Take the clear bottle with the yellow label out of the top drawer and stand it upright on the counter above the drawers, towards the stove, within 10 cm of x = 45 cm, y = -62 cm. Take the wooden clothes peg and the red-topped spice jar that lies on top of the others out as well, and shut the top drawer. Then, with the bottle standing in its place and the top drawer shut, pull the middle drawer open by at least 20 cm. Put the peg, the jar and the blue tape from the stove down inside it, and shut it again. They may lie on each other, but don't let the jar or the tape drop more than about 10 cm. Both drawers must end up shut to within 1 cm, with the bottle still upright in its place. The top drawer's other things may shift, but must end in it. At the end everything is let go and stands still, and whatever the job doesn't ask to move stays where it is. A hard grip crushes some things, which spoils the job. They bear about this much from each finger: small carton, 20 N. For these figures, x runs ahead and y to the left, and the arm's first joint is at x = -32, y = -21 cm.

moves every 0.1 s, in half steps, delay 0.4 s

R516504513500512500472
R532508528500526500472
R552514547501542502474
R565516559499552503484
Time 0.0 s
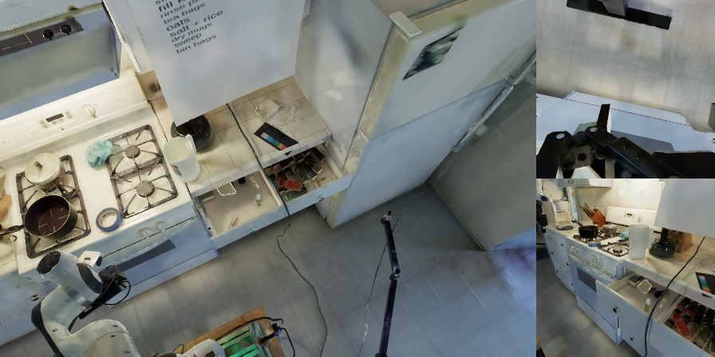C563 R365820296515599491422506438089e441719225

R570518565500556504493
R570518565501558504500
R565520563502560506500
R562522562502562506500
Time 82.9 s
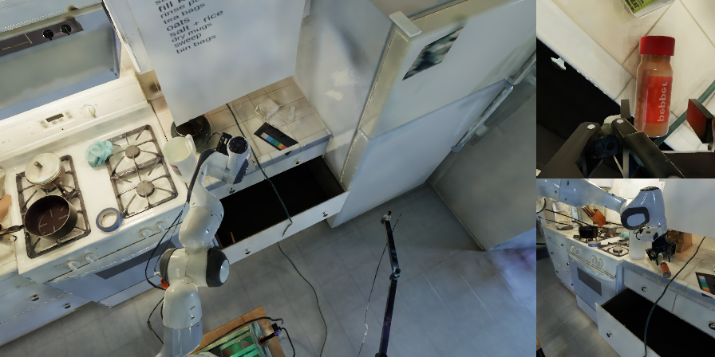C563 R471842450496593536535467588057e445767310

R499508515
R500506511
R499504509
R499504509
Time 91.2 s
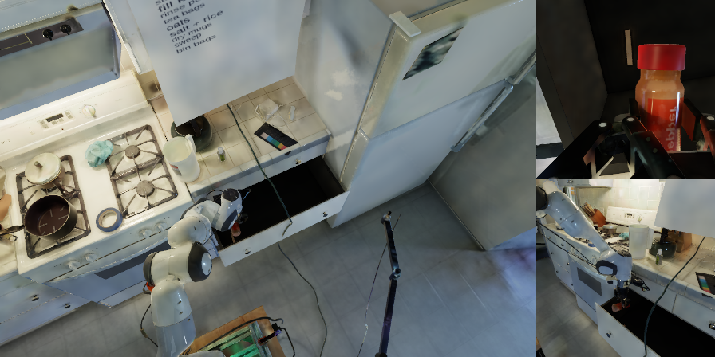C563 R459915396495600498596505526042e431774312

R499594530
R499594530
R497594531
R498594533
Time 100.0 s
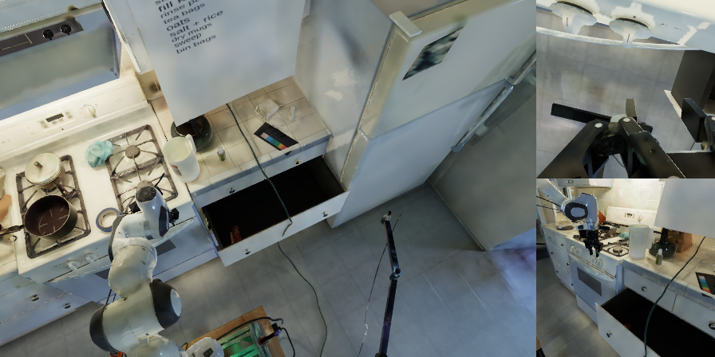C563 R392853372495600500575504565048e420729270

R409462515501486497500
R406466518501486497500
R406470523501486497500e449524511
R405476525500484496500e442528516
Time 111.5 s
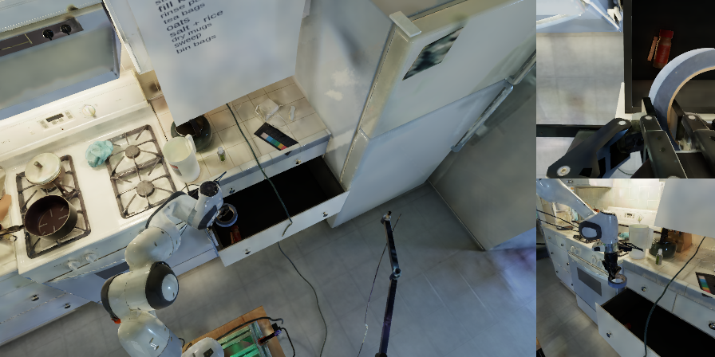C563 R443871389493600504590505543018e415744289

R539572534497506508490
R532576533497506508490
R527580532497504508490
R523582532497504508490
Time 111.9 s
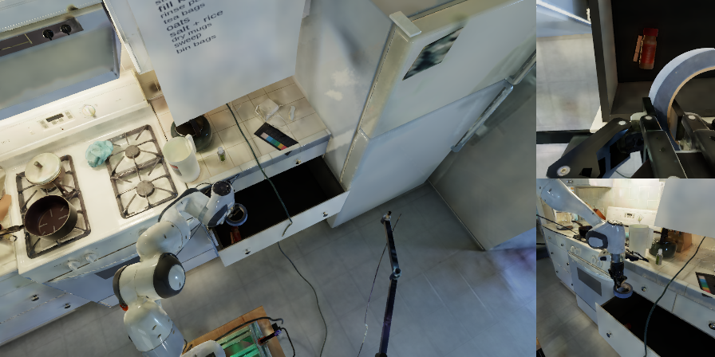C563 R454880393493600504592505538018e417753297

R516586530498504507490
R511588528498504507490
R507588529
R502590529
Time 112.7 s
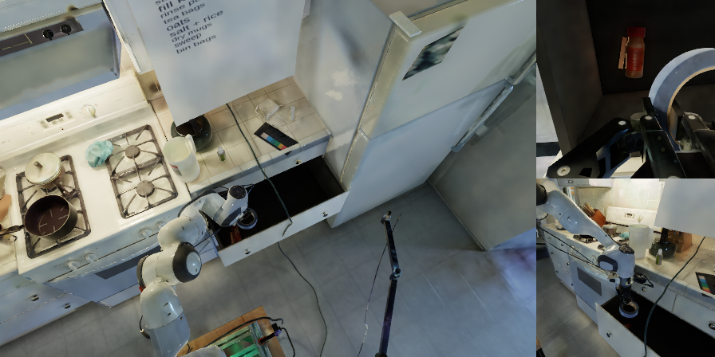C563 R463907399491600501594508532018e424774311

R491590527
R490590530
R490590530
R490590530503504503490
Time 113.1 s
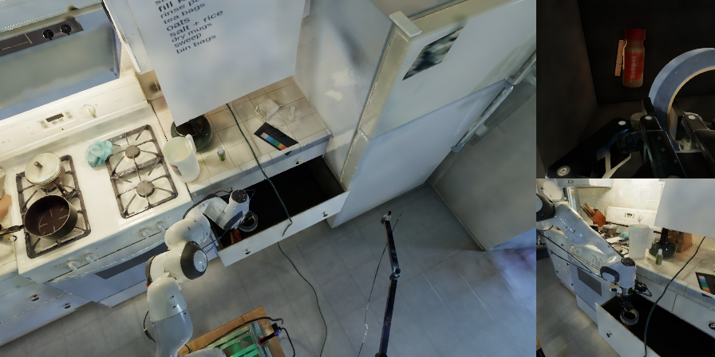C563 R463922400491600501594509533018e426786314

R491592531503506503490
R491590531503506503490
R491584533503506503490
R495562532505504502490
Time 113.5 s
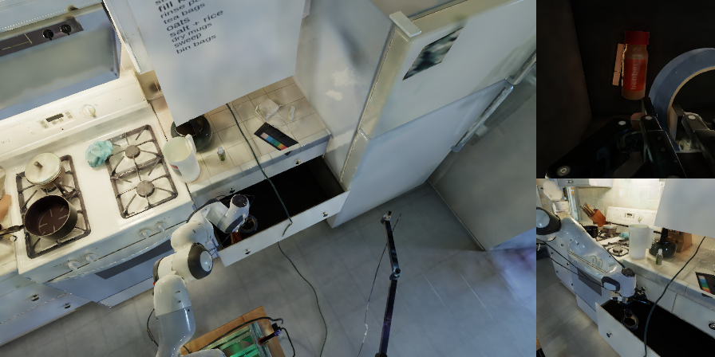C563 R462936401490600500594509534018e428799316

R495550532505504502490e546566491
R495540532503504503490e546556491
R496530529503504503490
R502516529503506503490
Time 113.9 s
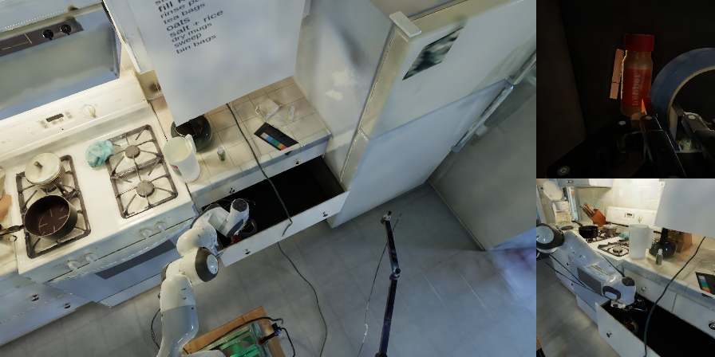C563 R461951402490600500594509534018e432812316

R503512525
R502510523
R500508522
R499508520
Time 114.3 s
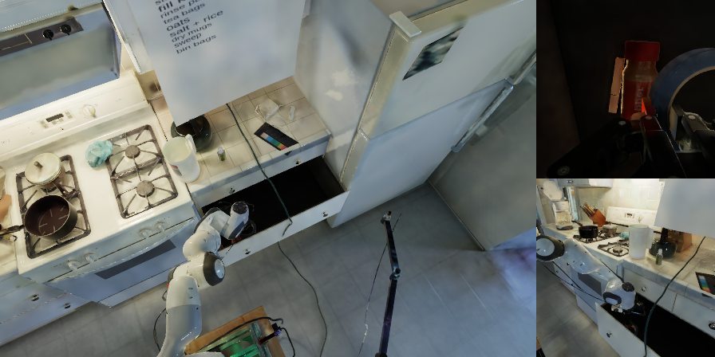C563 R460959403489599501594510534018e436821314

R500506517
R501504515
R501504515
R503498514e530514495
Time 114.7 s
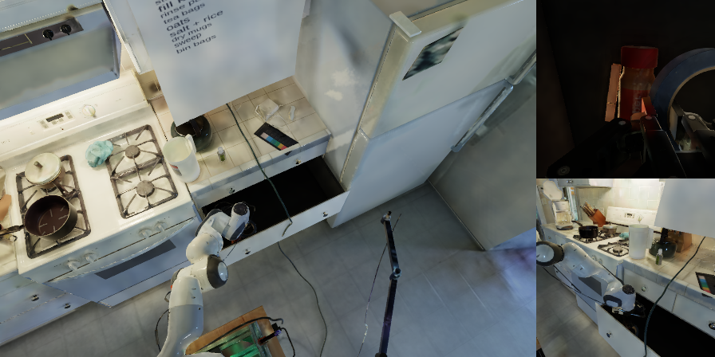C563 R460962405489599502594509533018e438826313

R502494512e529506498
R503488514
R506484515
R504484516
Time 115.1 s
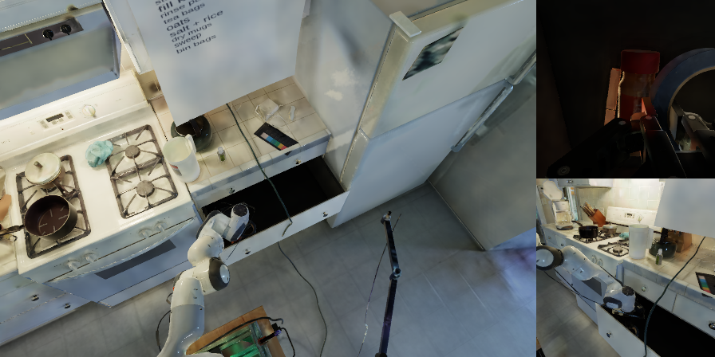C563 R460965405490599503594509533018e439830311

R501484515500504500530
R501486513500502500530
R501490508500502500530
R501494502498500501522
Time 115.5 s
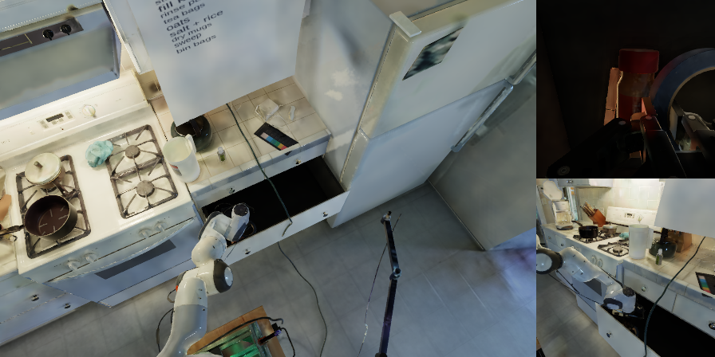C563 R460966405489599502594510533018e442831311

R500498496498500501513
R500500494
R497500493
R497500493
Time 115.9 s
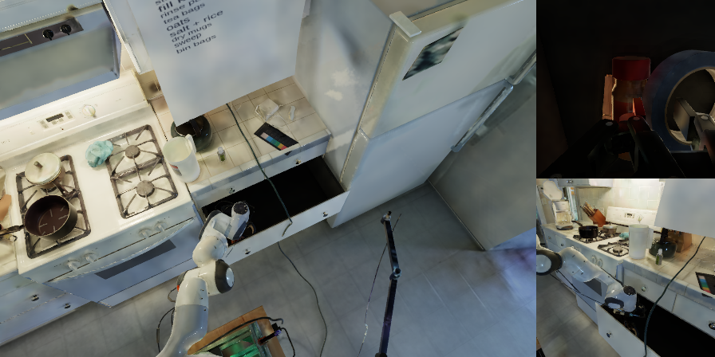C563 R460964407489599503594509532039e443831311

R498500494
R500498494
R500498496
R500498496
R501498497
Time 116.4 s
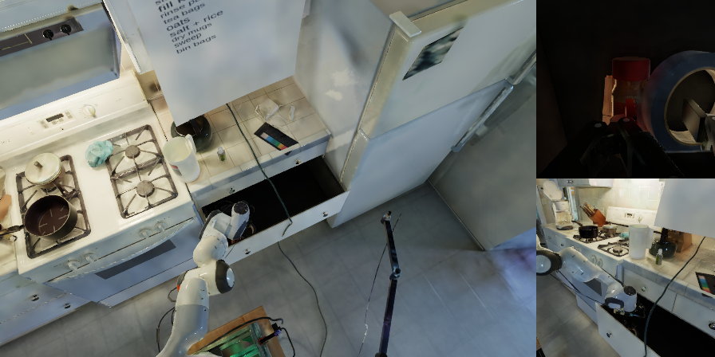C563 R460964407489599503594509532048e443831311

hold
hold
hold
hold
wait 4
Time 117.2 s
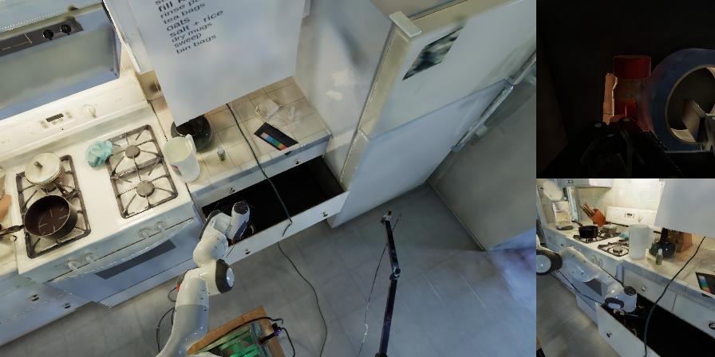C563 R460964407489599502594510532048e443831311

hold
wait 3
R504478499
R505456496
R506428493
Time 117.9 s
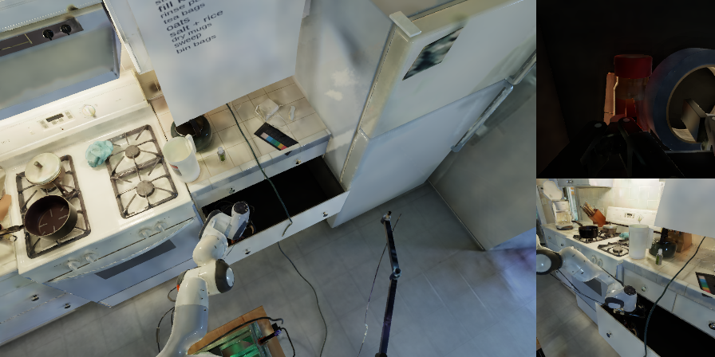C563 R460964407489599502594510532048e443830311

R504406494
R504376488
R503352480
R505336473
R506326466
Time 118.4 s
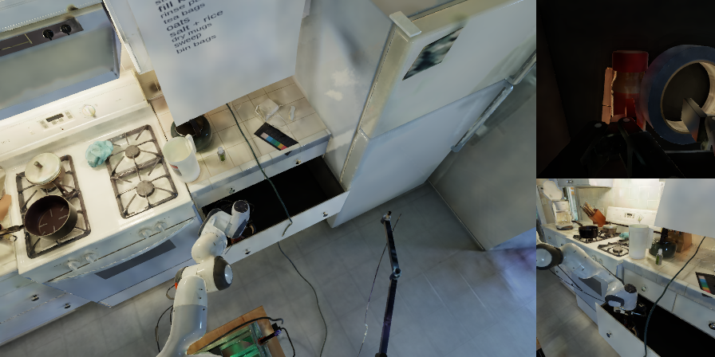C563 R461959407490599501594509533048e441823313

R509324460
R507324457
R509338439503500501460
R510350426505494502460
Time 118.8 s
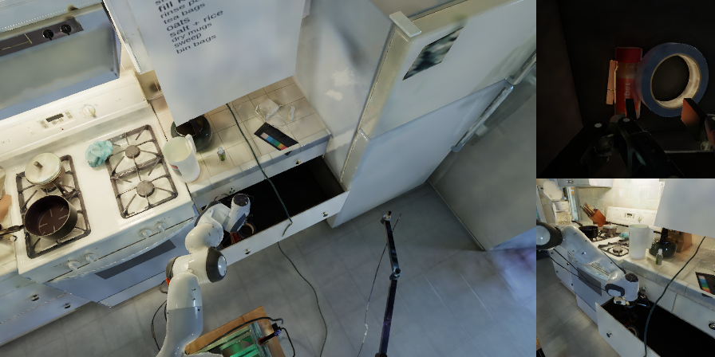C563 R462940407490599502594509534048e438803316

R511384410509490501460e503346441
R512410403511488502464
R514432403515486501473
R514454403517484500482
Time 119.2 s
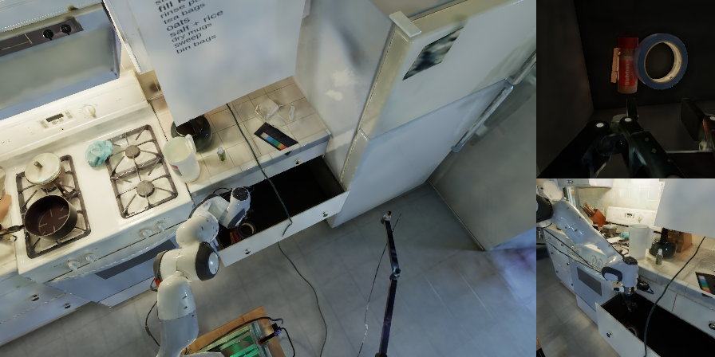C563 R464915403490599502594509534041e435779314

R516466406520484501492
R517474410520484501500
R519488416522482500500
R521500421522482500500
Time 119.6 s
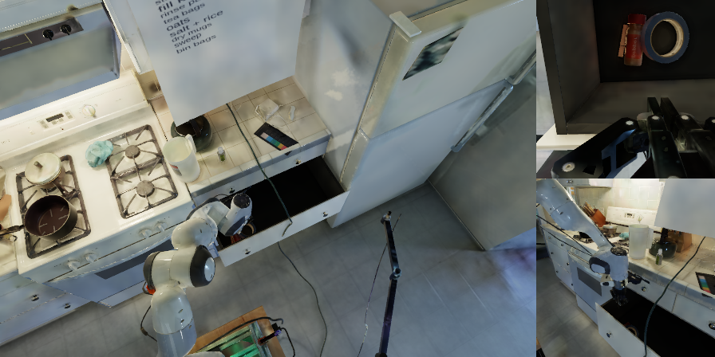C563 R466903389489599504591508541004e435761306

R520524439522484500500
R521544454520484501500
R518564480517488500500
R519580504515492499500
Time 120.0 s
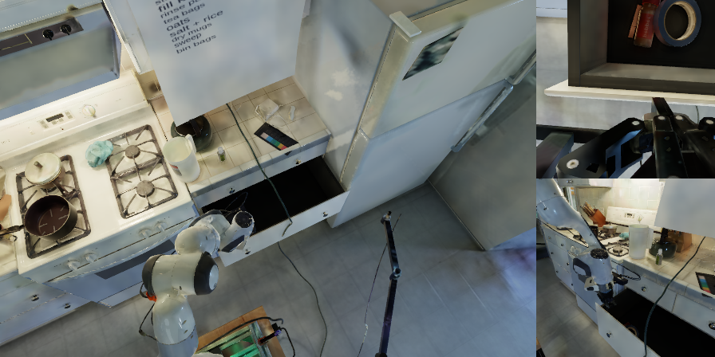C563 R467902373487599510586506551000e440751300

R519584523512496498500
R519586533509498496500
R520578542507500497500
R521568545507504497500
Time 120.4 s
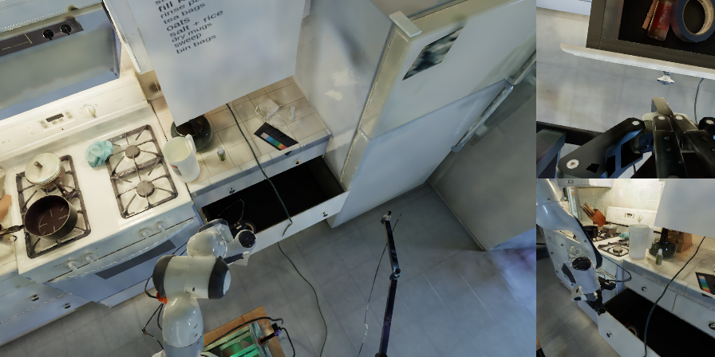C563 R467908362483597515580504560000e448750299

R524554546507506497500
R525542544507506497500
R520530552510508498500
R515522561511508500500
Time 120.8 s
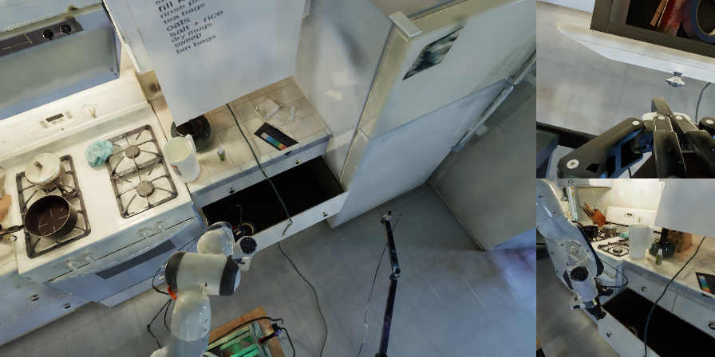C563 R466918361482597516577504564000e454757302

R510516567511508500500e506536517
R509516569511508500500e503536518
R505516569511508502500
R500518568510508503500
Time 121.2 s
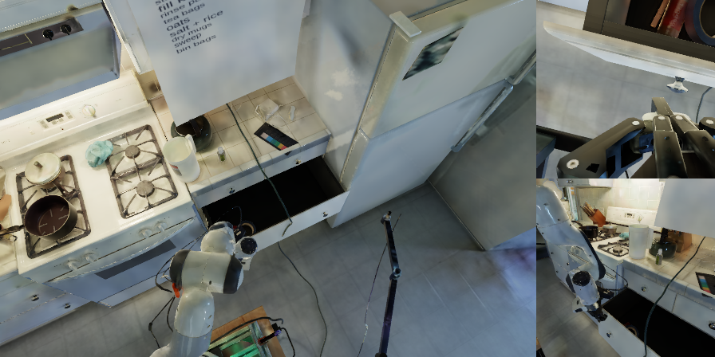C563 R466922363481597517576503565000e456761305

R498518569510508503500
R497518572510508505500
R493516582511508507500
R487514590514508508500
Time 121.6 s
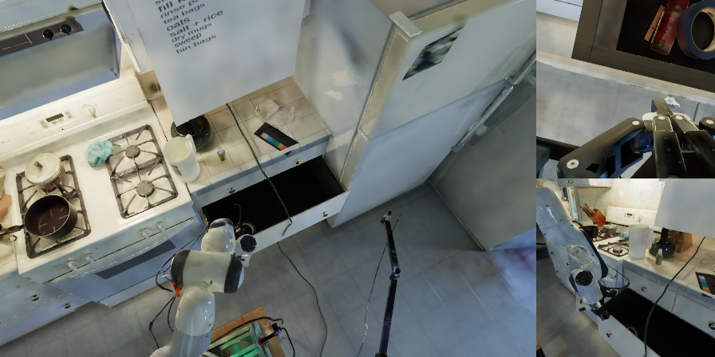C563 R464921368481596520576502565000e456762305

R481512601516508509500
R477514609519508512500
R471514622523508515500
R467514632526508518500
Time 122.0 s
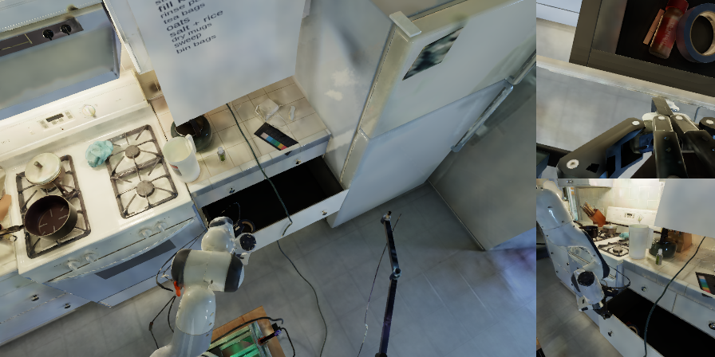C563 R463922371479595521576502565000e456764306

R465516639527508522500
R464516642530508523500
R465516644531510525500
R467518643531510525500
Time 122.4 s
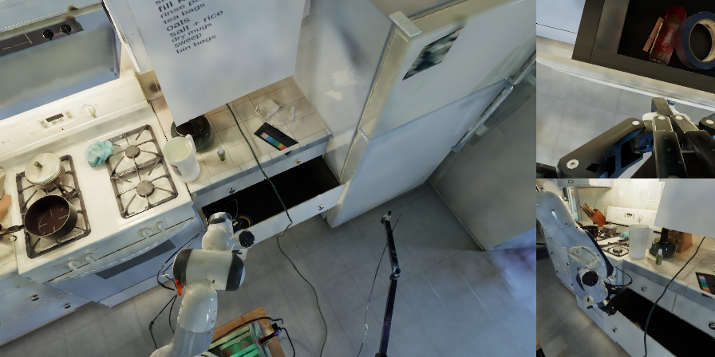C563 R458922380476593527576501565000e457767308

R469518642528510524500
R468518641528510524500
R470518640528512524500
R475518627524512519500
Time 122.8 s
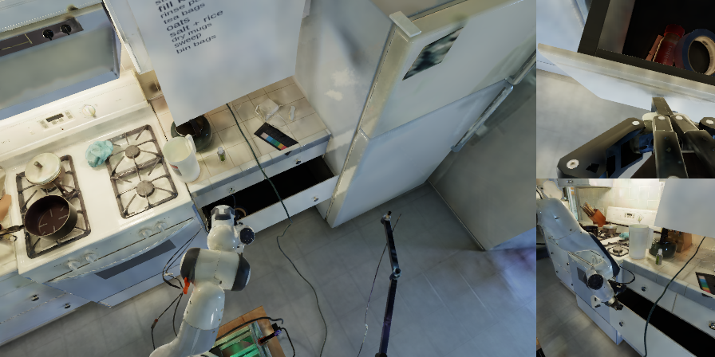C563 R451922393467587536575501566000e461774309

R484518615521512516500
R493518601515512511500
R499516592509512507500
R503516582506512504500
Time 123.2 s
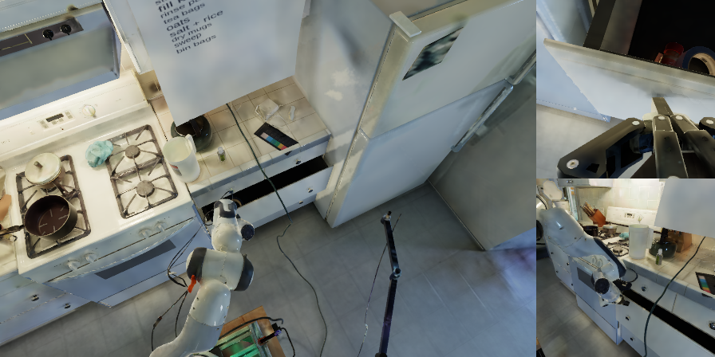C563 R443923407459579545575501566000e463782311

R507516574503512503500
R509516569503512501500
R511516564503512501500
R513516562503510501500
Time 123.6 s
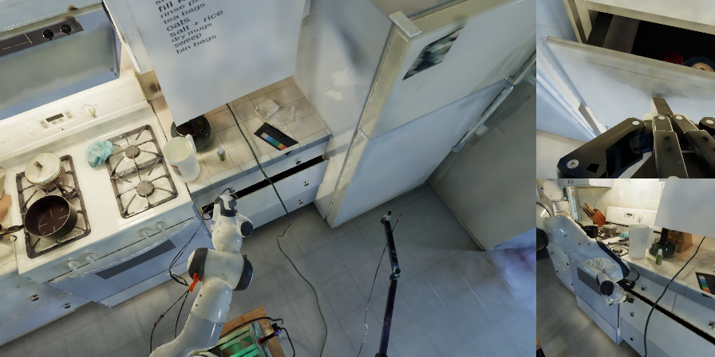C563 R439923417455574550575501566000e462789313

R516516558501510502500
R518516553501510502500
R519516550501512502500
R518516549501512502500
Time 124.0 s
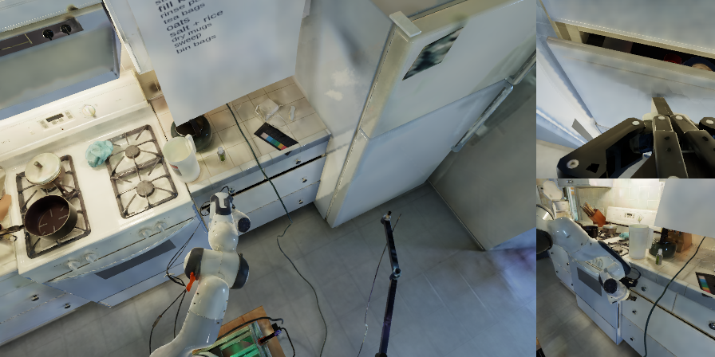C563 R436923422456574551575500566000e458792314

R518516549501510502500
R518514549503510501500
R518512547503510503500
R516508547503510503500
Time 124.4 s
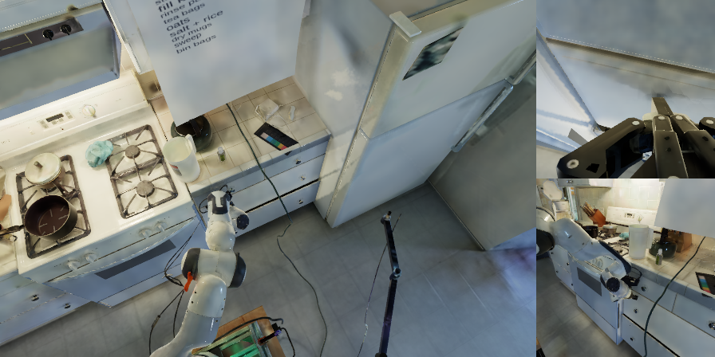C563 R435923425456574550575501566000e456794315

R515506546503510503500
R513506546503510503500
R513504546503510503500
R513504546505510502500
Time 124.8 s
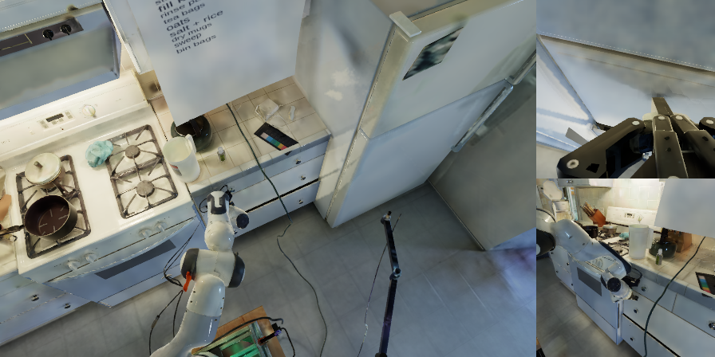C563 R435924426456575550575501566000e455795315

R513504546506510504500
R513504546506510504500
R523500526506510504500
R533494507506510504500
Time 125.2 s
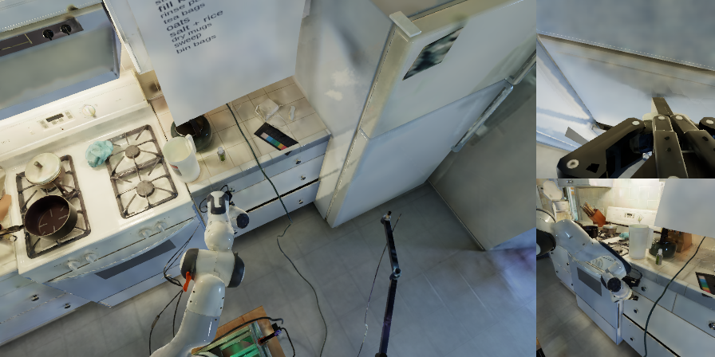C563 R435925426456575549575501566000e455796315

R546486480506510504540
R558480456503512503540
R571474433501512502540
R562476444500510500540
R558466444498508501540
R553458443497508499531
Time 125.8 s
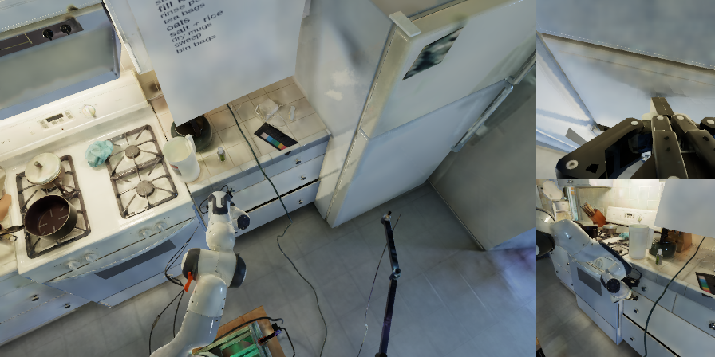C563 R436924425455574551575500566006e457795315

R547454444497510499523
R548452446497510499514
R546458453497510499505
R546464457497510499500
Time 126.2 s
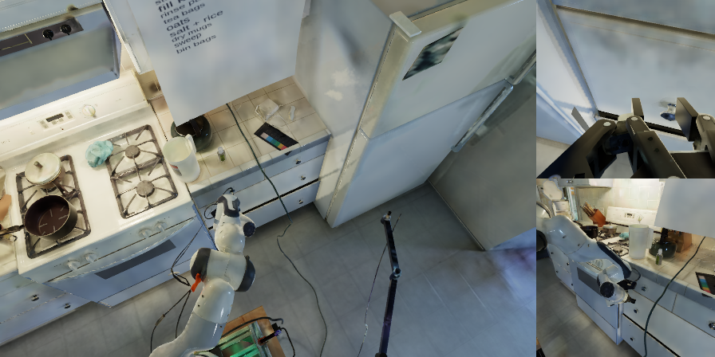C563 R441921417455573552576500565042e465788312

R538476471497510499500
R532486483497510499500
R528492494497510499500
R526496501499510498500
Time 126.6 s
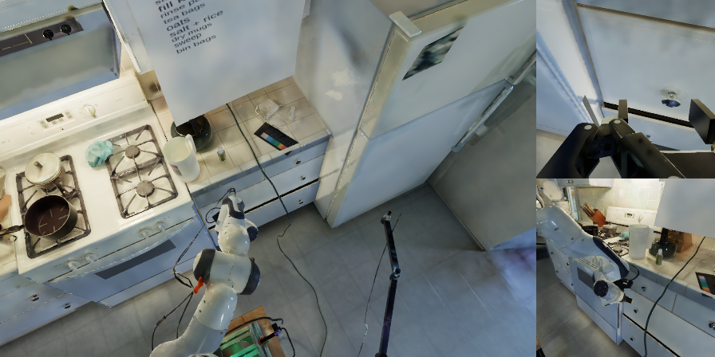C563 R444915410455572552576501565060e469780308

R527498505499510498500
R530498506499510498500
R528498506499508498500
R520498507500506500500
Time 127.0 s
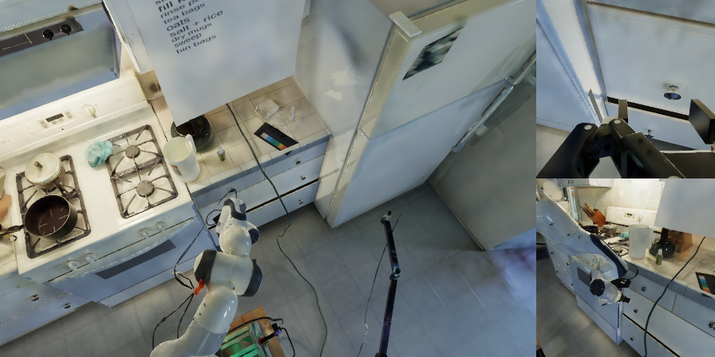C563 R445913406455573551576501565060e470776307

R511500507
R502500506
R498502505
R498502505
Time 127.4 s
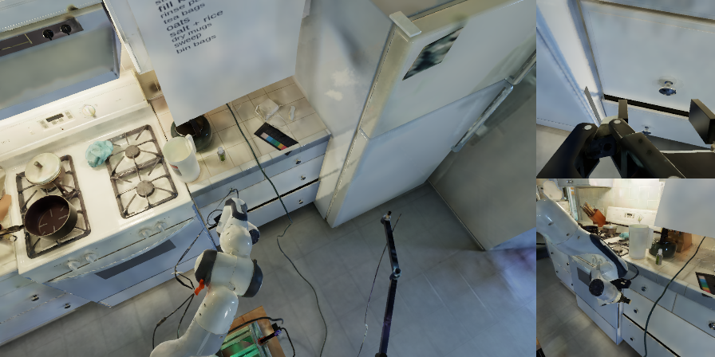C563 R448912406457573552577501563060e471776306

R500502504
R501504504
R501504504
R501504502
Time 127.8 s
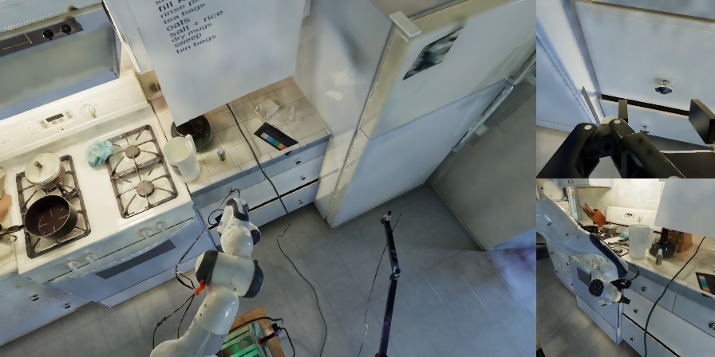C563 R449912406457573553578501562060e471776306

R501506502
R501506502
R501506502
R501506502
R500506500
R500506500
R500504500
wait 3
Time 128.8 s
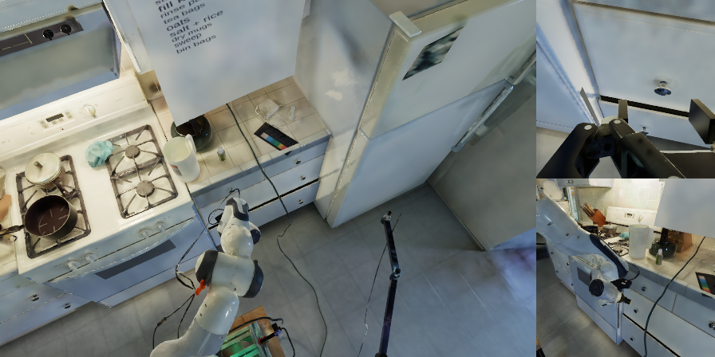C563 R449912407457573553578501562060e471776306

hold
hold
hold
hold
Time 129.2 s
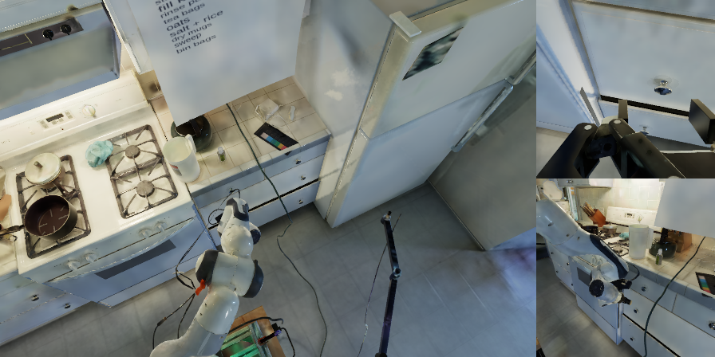C563 R449912407457573553578501562060e471776306

hold
hold
hold
hold
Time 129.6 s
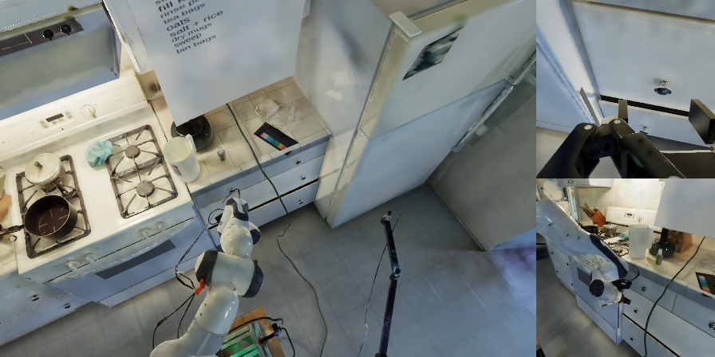C563 R449912407457573553578501562060e471776306

hold
hold
hold
hold
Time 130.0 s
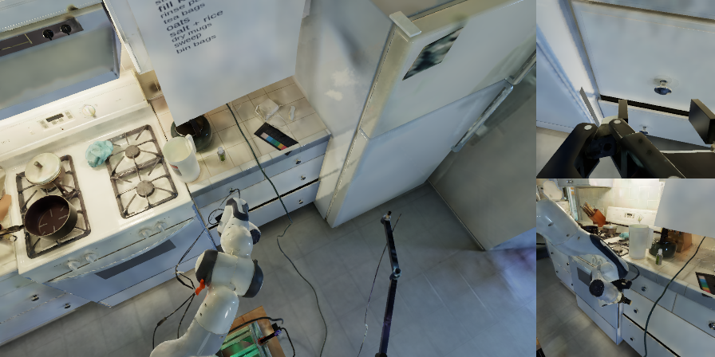C563 R449912407457573553578501562060e471776306

hold
hold
hold
hold
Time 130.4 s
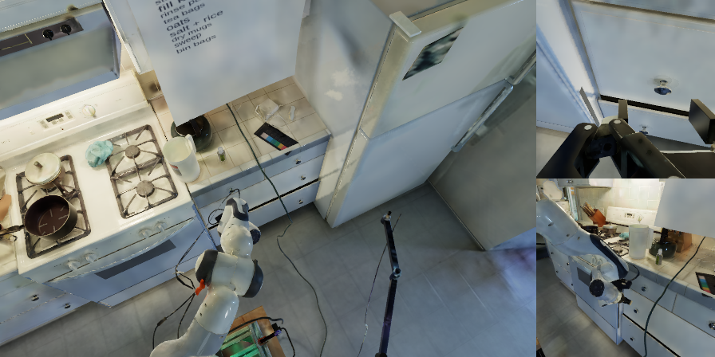C563 R449912407457573553578501562060e471776306

done
